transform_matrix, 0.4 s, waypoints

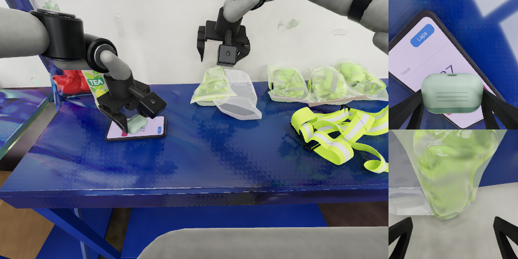R 602 -1 106, 31 14 -94, 2 99 15, 89. L 426 224 28, -1 0 -100, -82 57 1, 60. Base. Camera 66 62 356, 71 2 -71, 0 -100 -3
right matrix: -0.952 0.023 0.305 0.602 0.067 0.989 0.135 -0.001 -0.299 0.149 -0.943 0.106; gripper: 0.089
left matrix: -0.567 -0.824 -0.005 0.426 -0.824 0.567 0.001 0.224 0.002 0.005 -1.000 0.028; gripper: 0.060
base: 0.000 0.000 0.000

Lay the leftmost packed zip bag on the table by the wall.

right matrix: -0.952 0.023 0.306 0.603 0.067 0.989 0.133 -0.001 -0.300 0.147 -0.943 0.105; gripper: 0.090
left matrix: -0.567 -0.824 -0.005 0.426 -0.824 0.567 0.001 0.223 0.002 0.005 -1.000 0.027; gripper: 0.025
